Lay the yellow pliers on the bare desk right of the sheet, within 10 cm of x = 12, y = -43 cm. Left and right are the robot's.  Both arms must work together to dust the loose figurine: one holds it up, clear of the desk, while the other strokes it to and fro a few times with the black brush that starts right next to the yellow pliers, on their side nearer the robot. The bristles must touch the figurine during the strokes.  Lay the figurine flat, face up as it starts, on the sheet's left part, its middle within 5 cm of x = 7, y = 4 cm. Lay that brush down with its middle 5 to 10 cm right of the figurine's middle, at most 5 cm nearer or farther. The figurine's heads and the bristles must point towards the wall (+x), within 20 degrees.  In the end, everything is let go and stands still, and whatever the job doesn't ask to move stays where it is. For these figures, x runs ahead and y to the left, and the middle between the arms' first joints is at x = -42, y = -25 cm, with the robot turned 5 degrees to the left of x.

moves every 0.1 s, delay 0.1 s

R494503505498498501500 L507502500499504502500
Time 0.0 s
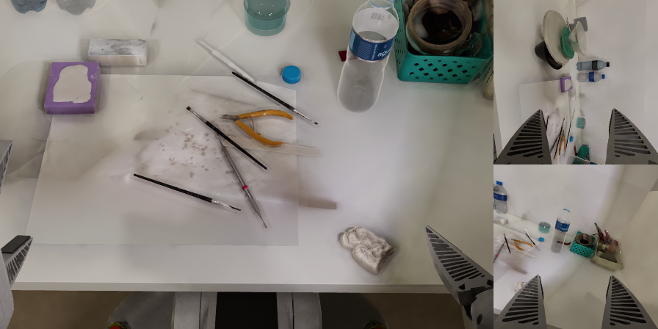C557 R565658338503541591595470511119e570610176 L435651341502537593504407537119e446614177

R488506511496495502500 L514504501498508505500
R478509522492491503493 L531509503497517510500e450508506
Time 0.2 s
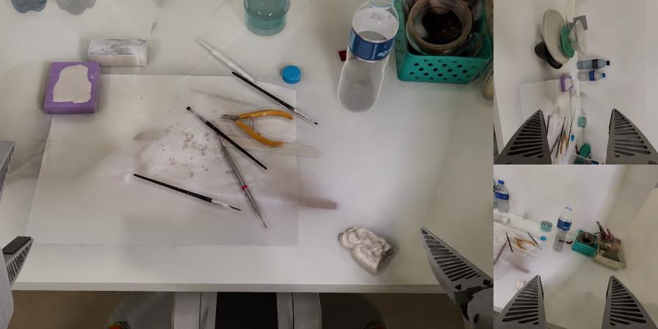C557 R563660339500544590595471514119e571614178 L436652341504538592507408537119e443614177

R469513530490488504493 L544512503496523514500e436515515
R466511537490486504488 L551514503494527517495
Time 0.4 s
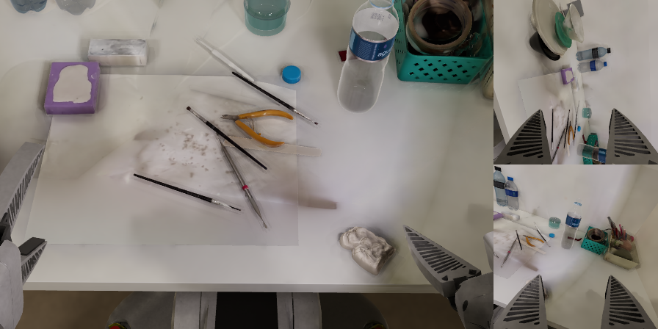C557 R557664343492551586594476523113e575624187 L443654341513541590519410538119e434616179

R466511540489486504491 L554514504494529518495
R467510542489486504488 L554512506496530518500
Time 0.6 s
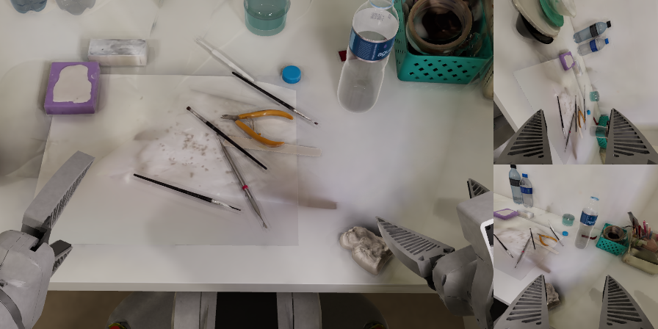C557 R549668349481558579592483535104e579637204 L453658341524548584537415538115e421621185

R464510544489485504492 L552512506496530518500
R465512544489485504490e531504604 L546511506497529520500
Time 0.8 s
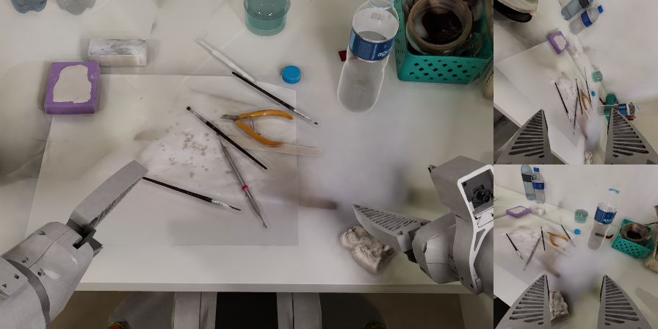C557 R541672356470564571588490546096e584646226 L464661341535555576554422532114e409628198

R466512544488485504493 L540510508499529521500e435501597
R475510544489488500490 L530509509502528521493e436477596
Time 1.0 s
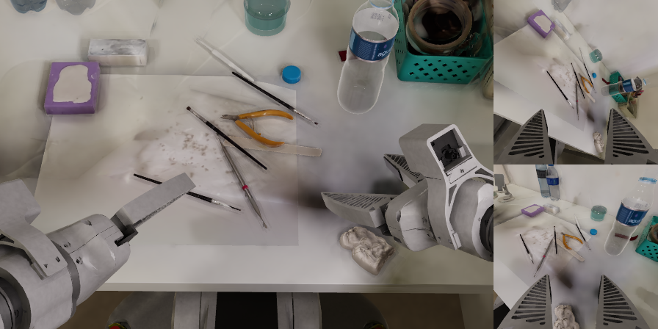C557 R531677362459569559582500557089e589646246 L475665341543562566569431521114e397631215

R477506542490490498493 L519510511505526522493
R484501540492494494489 L516511510506525522494
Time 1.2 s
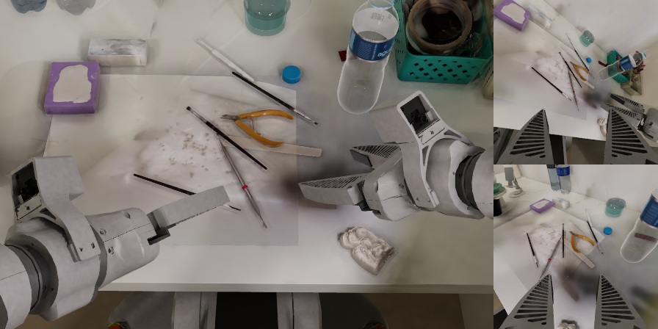C557 R523681368453574547576507565081e594642264 L481667342546568557580441505108e385627234

R485496537493497491492 L513509511506524521500e473450584
R490491538494499488490 L508506512506521519500e484451576
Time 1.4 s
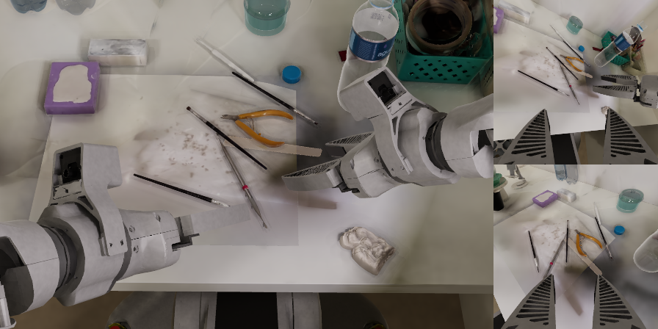C557 R518685372454580538573510568073e595635279 L487671341547573550587453488104e379619251

R489487539495499487493e488444576 L505501516507519517500
R487485542495499486489 L507498516507517515495
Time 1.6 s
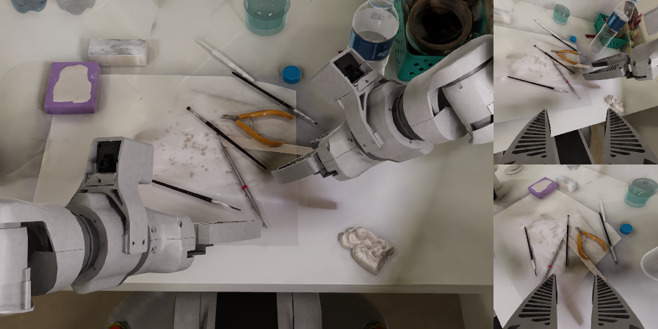C557 R514687375461587530572509569066e593626294 L489674341545578544589464473104e376610266

R480483543495499486492 L507496518507515513495e506462558
R474490537495499488486 L505493522508514512500
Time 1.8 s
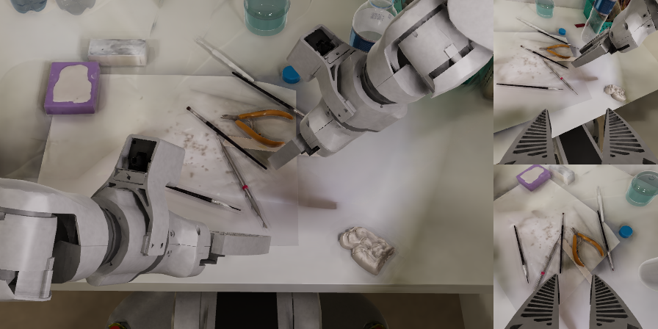C557 R512688381470592524572505569058e587616308 L492677340542581540588473461100e377604278

R473492536496499490486 L507492521507515512500
R478498523498499494491e459468526 L511495516506514511500e520460553
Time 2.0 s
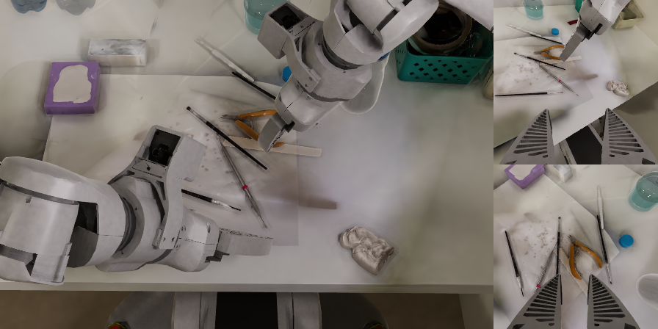C557 R507688388478596520572503569046e577607318 L493678341540584537585482451098e380598288

R484497516500500497500 L512492520507512511500
R491497510 L515489523506507509495
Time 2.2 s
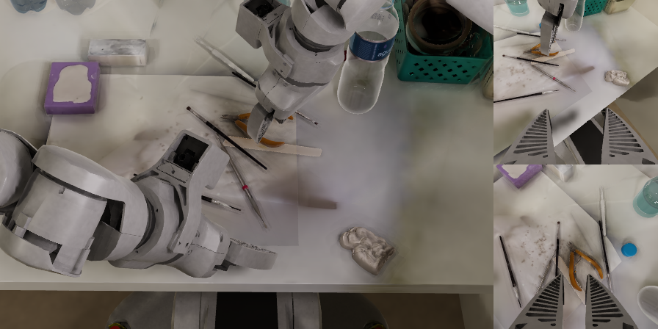C557 R504688391482597518572501569041e570602322 L495680341536587534581489442098e384591299

R497499504 L517492520504504508495
R500500502e507487503 L515489522504500505500
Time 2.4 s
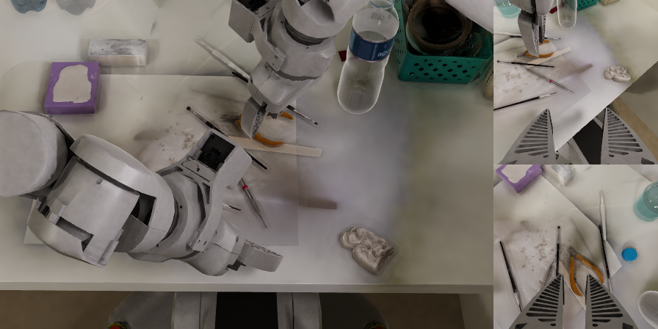C557 R502688392482597517572501569041e567600323 L497682342531589533579495438094e391583308

R500500502e509484503 L513492516503497503500
R499492508 L508493510502498501500
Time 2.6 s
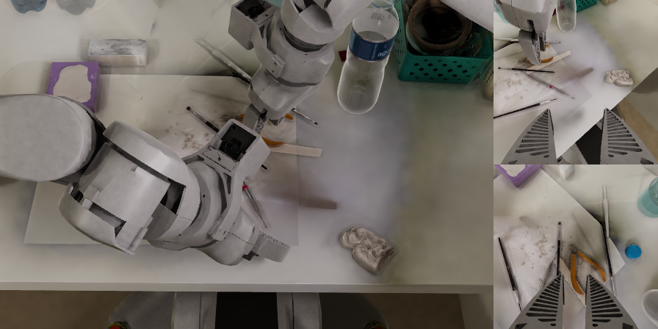C557 R503690391483597517572501569041e568599324 L500681345528590534579499439093e397575315

R499495504 L505492509
L501498503
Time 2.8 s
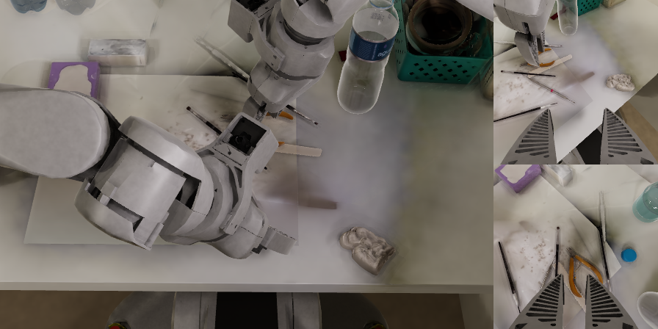C557 R502688393482597518572500569041e569597324 L501680347527589536580500440093e400571317

hold
hold
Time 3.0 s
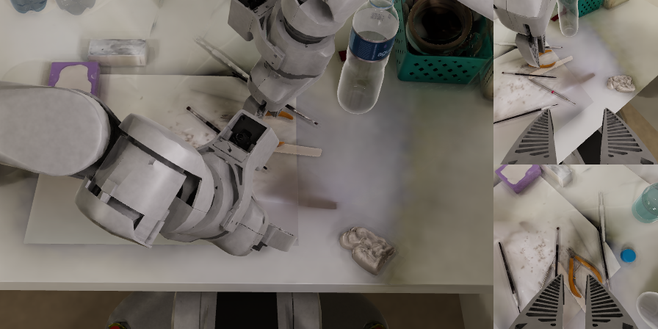C557 R503688393482597518572500569041e569597324 L501680347527589536580500440093e400570317

R498499500
hold
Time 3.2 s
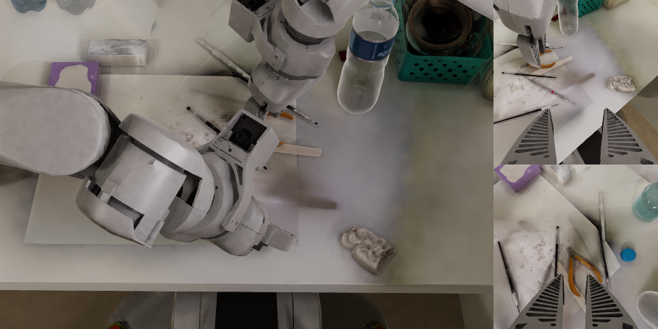C557 R503688393482597518572500569041e569597324 L501680347527589536580500440093e400570317

hold
hold
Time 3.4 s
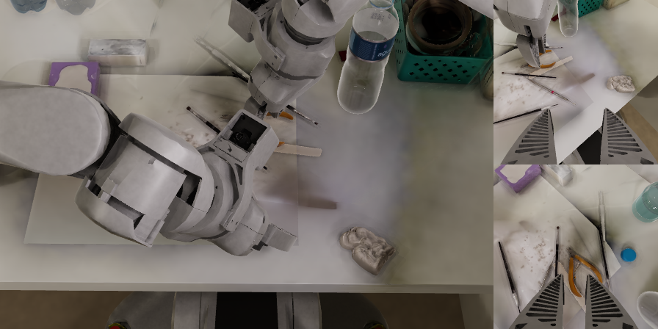C557 R502688393482597518572500569041e569596324 L501680347527589536580500440093e400570317

R498501500
R497502500
R495505500500500500486
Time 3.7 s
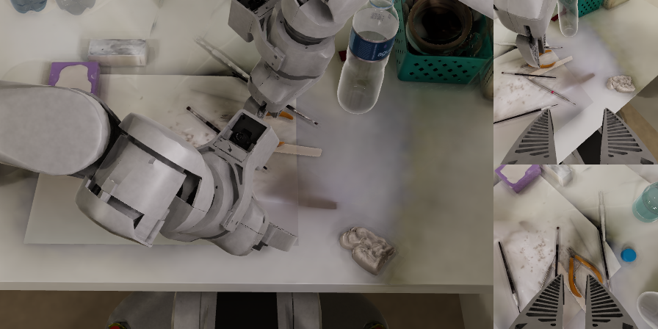C557 R502688393482597518572500569041e569596324 L501680347527589536580500440093e400570317

R493508500500500500486e499492502
R493510500500500500491e499490503
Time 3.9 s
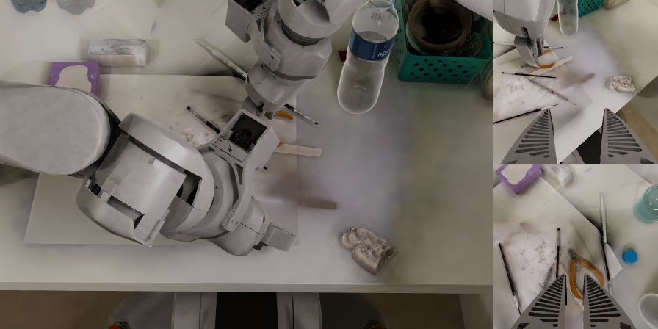C557 R501690392482597518572501569028e568596324 L501680347527589536580500440093e400570317

R492502508
R494505505
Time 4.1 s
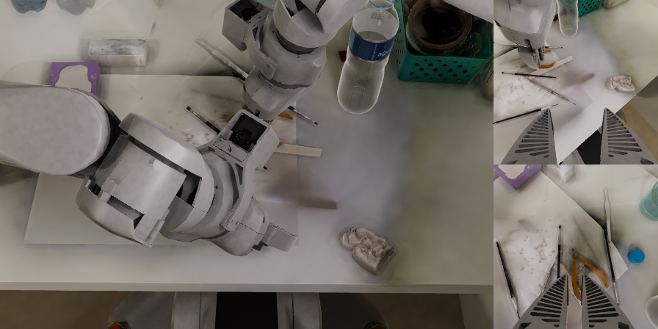C557 R500692392482597518572501569023e568594325 L501680347527589536580500440093e400570317

R498508503
R500509501
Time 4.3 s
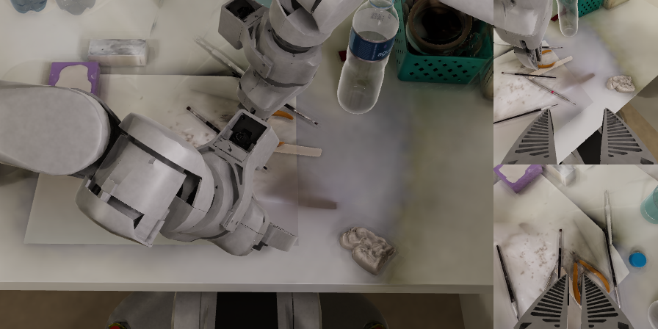C557 R499692393481597518572501569022e567594325 L501680347527589536580500440093e400570317

R501508500e501495501
R501506500e502492502
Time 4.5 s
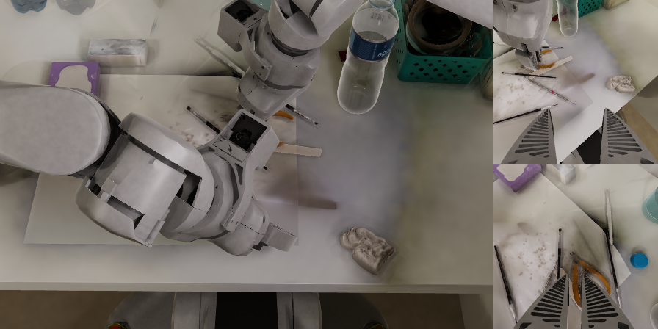C557 R499694393482597518572501569022e567595325 L501680347527589536580500440093e400570317

R499500503
hold
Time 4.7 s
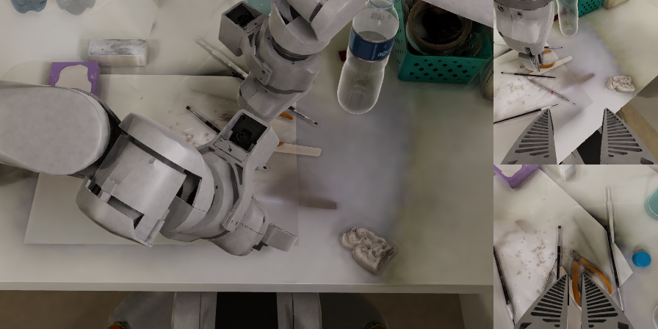C557 R499695393482597518572501569022e567593325 L501680347527589536580500440093e400570317

hold
hold
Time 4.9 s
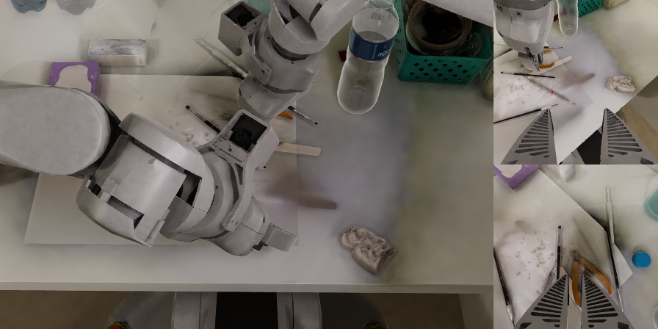C557 R499695393482597518572501569022e567593325 L501680347527589536580500440093e400570317

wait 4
R500500500500500500478
R500500500500500500478
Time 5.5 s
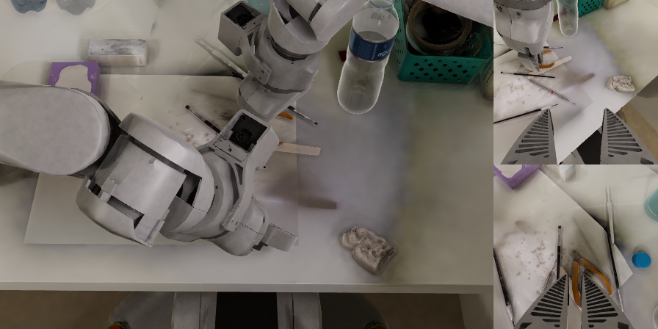C557 R499695393482597518572501569016e567593325 L501680347527589536580500440093e400570317

R501500500500500500492 Le506486503
R501499500500500500492 Le508481504
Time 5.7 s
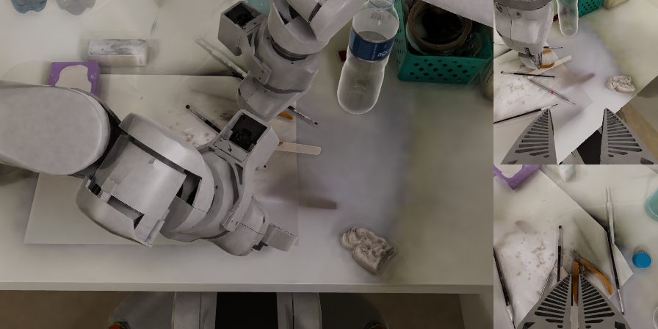C557 R499695393482597518572501569009e567593325 L501680347527589536580500440093e400570317

R500492500500500500492 L503493506
R501484500e503484503
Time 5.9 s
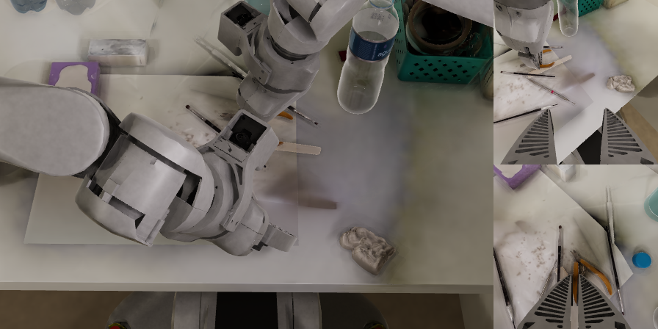C557 R499695393482597518572501569009e567592325 L501679347527589536580500440093e402567318

R510475497e515478501 L499502498
R518468499 L498502498e510478503
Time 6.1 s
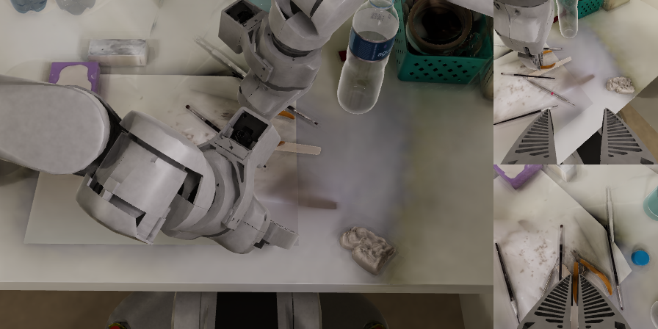C557 R499692392482597517572501569009e569590326 L502679347527589536580500440093e402566318

R536473493 Le513473504
R547478487 L503492507
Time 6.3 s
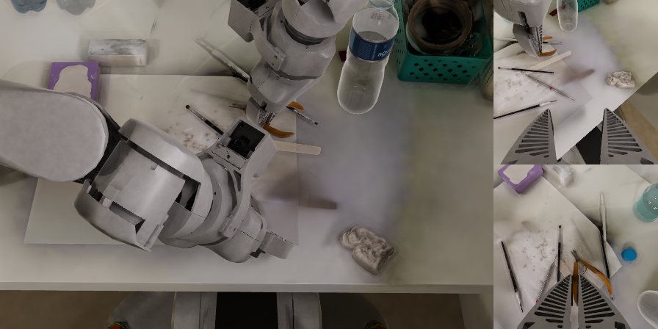C557 R504686391482597518572501570009e575586325 L501680346527590536580500440093e404563319

R553487485 L501500500
R555494485 L500503497
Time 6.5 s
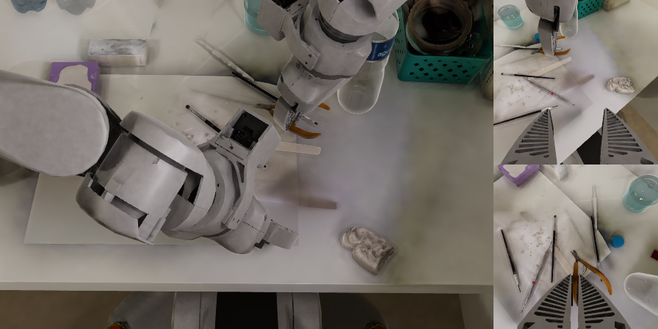C557 R514683388482597518572501570009e584584322 L502679347528589537580500440093e405561319

R557499485 L510503497498499501500e526479509
R557502483 L519503497e539475514
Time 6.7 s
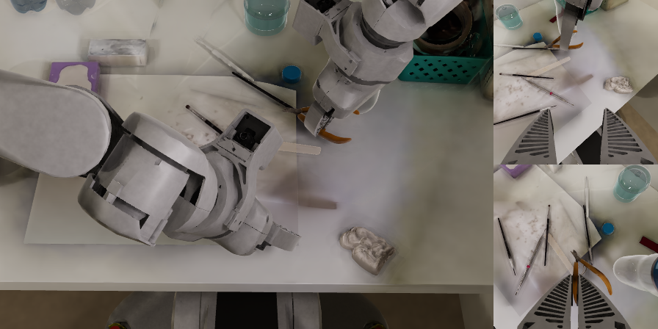C557 R524682385481597518572501570009e593583317 L503679346527589535580500440093e407560320

R552510484 L530499501500500502500
R547516485 L533502497499500502500
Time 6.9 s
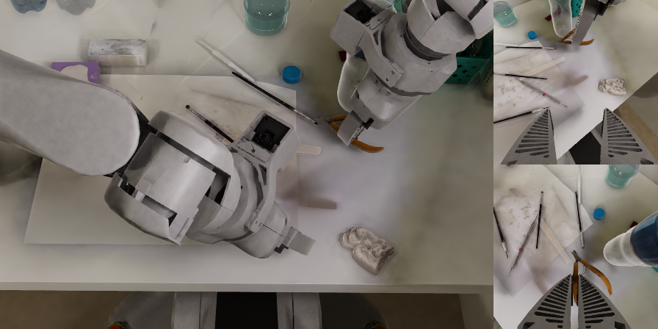C557 R535683382482597518572501570009e601583311 L509679345527590534580499440093e414557323

R534521489 L534504497499500503500
R524525491 L532506496498499503500e554484507
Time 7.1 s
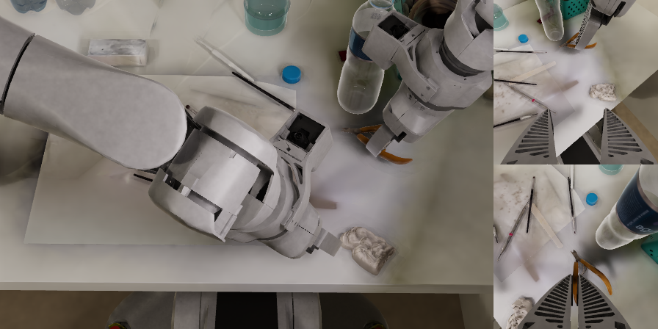C557 R544687379482597518572500569009e606584306 L517679344526591533580499440093e423556325

R511521495 L532506497498499503500e554480503
R503516497 L531503502
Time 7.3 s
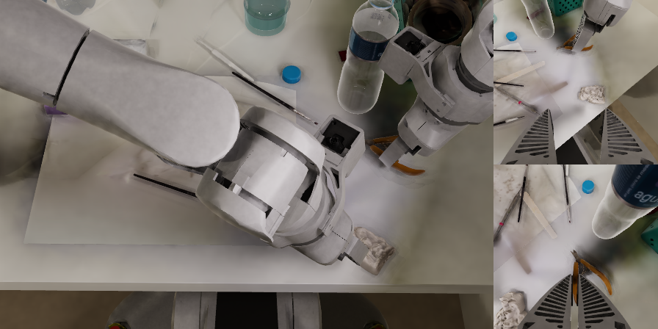C557 R548691378482597518572500569009e609586303 L524680342524592530580498441093e432555327

R501509499 L521503504501500502500
R501505499 L509505504e531482494
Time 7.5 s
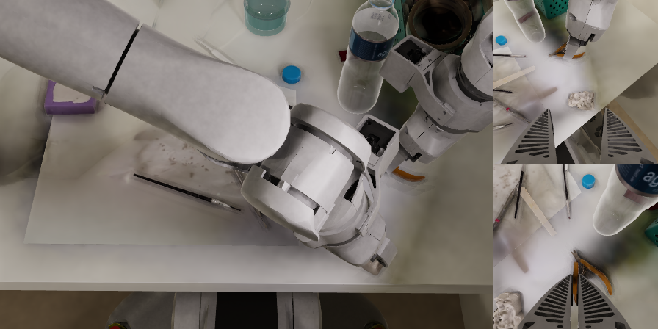C557 R549694378482597518572501569009e609587303 L531679341525592530580498440093e440553327

L499505505e522481494
L496501511503499502500
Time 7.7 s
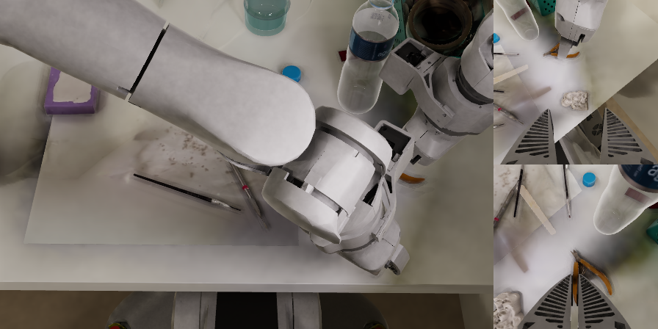C557 R549694377482597518572501569009e609587303 L534680339524593528580497440093e444553327

L493502511
L492503511
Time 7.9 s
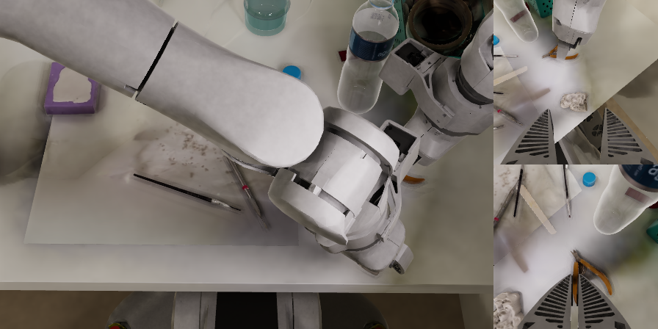C557 R549695377482597518572501569009e609587303 L535680339524593528580498440093e446551326

L491503510
L491503510
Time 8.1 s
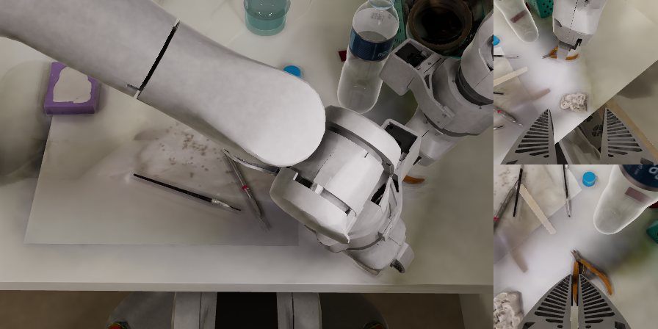C557 R549695377482597518572501569009e609587303 L534680340523593529580499440093e446551326

L495501506
L497501503
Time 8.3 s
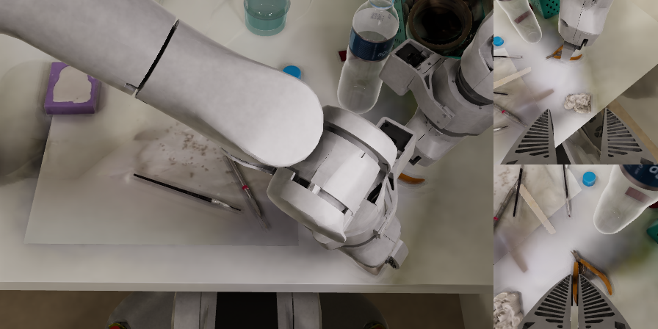C557 R549695377482597518572501569009e609587303 L533680341523593530580500441093e447550326

L498501502
hold
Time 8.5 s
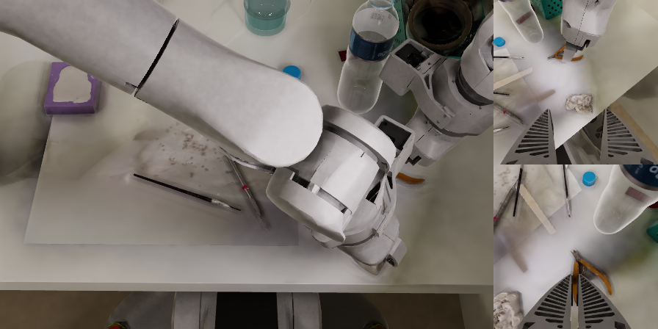C557 R549695377482597518572501569009e609587303 L533680342522593530581500441093e447549325

hold
hold
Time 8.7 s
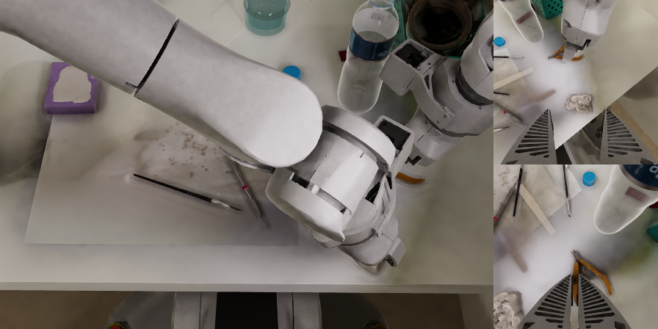C557 R549695377482597518572501569009e609587303 L533680342522593530581500441093e447549325

hold
R500499500500500500518 L502506502500501500500
R500499500500500500518 L504512504500502500500
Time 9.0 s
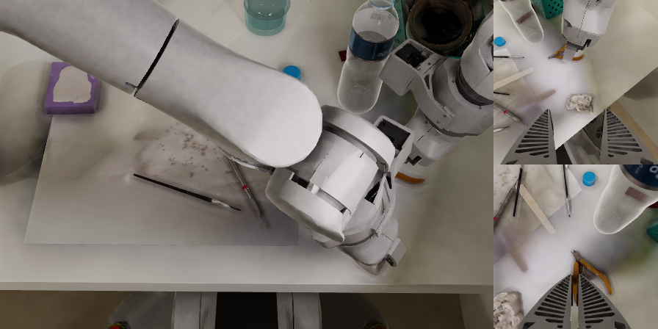C557 R549695377482597518572501569010e609587303 L533681342522593530581500441093e447549326

R500498500500500500515 L506520507500504500500e517500498
R500497500 L508527508499506500500e521503498
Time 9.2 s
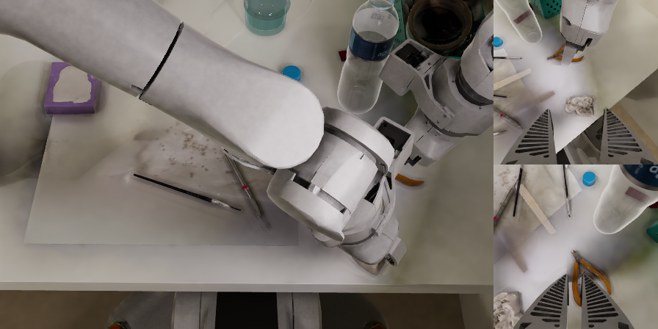C557 R549695377482597518572501569024e609587303 L534684343523593530580500440093e449550326

R499489500 L509520511501505500500
R499481500 L506519508501503501500
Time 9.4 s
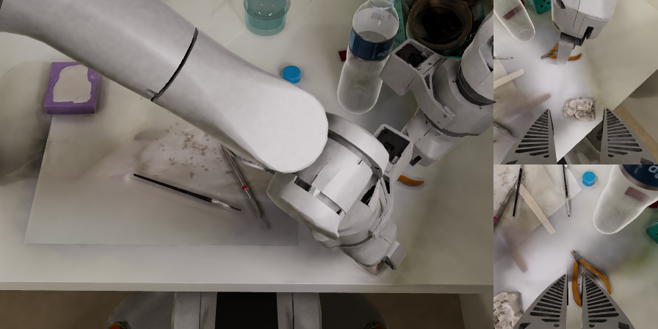C557 R549695377482597518572501569025e609587303 L535688345524593529578499437093e452550325

R498473502 L504515502
R497470504 L502510499
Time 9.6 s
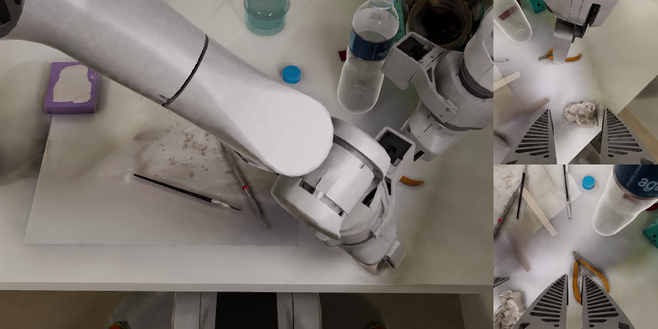C557 R549691377482597518572501569025e609586303 L537692347524593529577500436093e455553325

R497477503 L500507499e507498498
R497486502 L500505500e507496497
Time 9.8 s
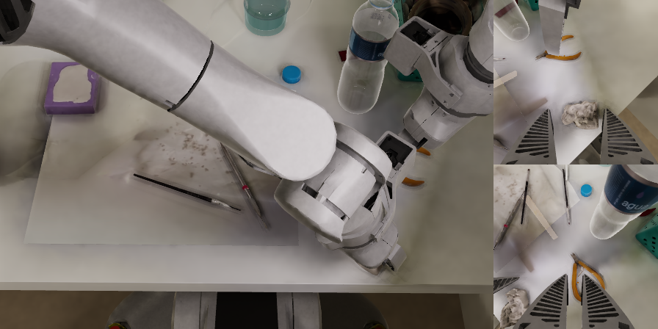C557 R549686378482597518572501569025e609584303 L537694347524593529576500436093e456554325

R497493500 L502501502
R497495499e500489502 L500501501
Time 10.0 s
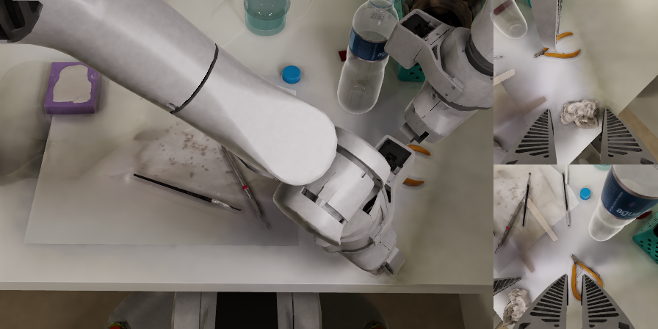C557 R549684379482597518572500569025e609582303 L537695347524593529576500435093e458554325

R498497499e500490501 L500501501500500500493
R496493504 L500501500500500500493
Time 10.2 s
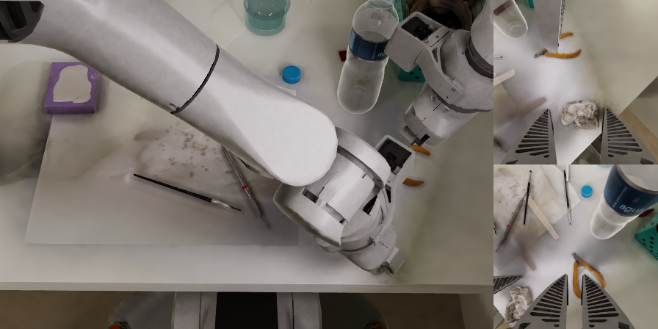C557 R549684378482597518572501569025e609581304 L537695347524593529576500435091e458554325

R497496502 L500501500500500500486
R498498500 L500501500500500500486
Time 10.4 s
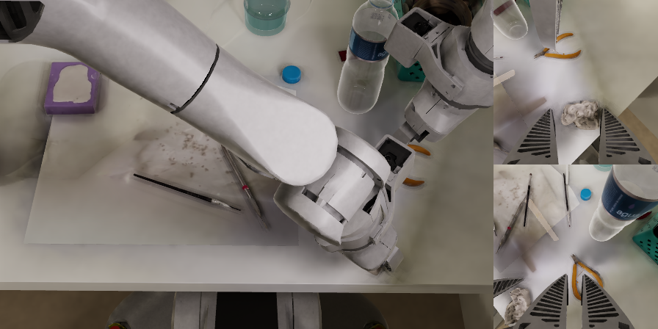C557 R548683379482597518572500569025e609580304 L537695347524593529576500435082e458554325

L500501500500500500486
L500500500500500500486
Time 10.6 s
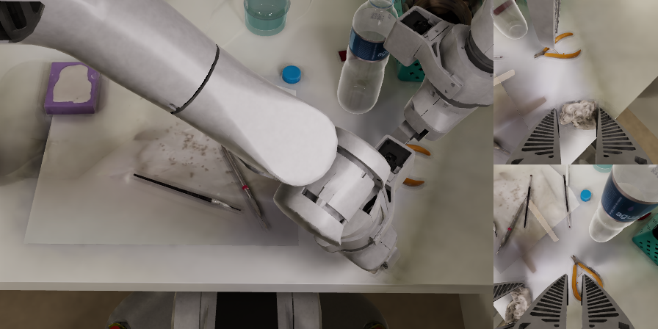C557 R548683379482597518572501569025e609580304 L537695347524593529576500435070e458554325

L500500500500500500486
L500500500500500500486
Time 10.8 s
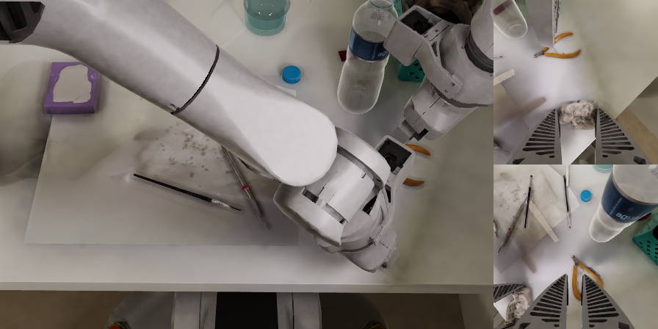C557 R548683379482597518572501569025e609580304 L537695347524593529576500435067e458554325

L500500500500500500493
L500500500500500500493
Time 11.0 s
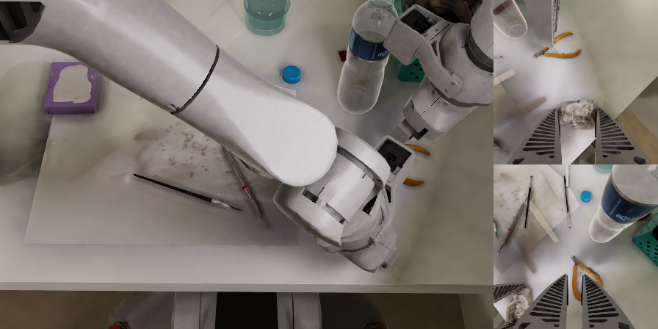C557 R548683379482597518572501569025e609580304 L537695347524593529576500435067e458554325

L500500500500500500493
hold
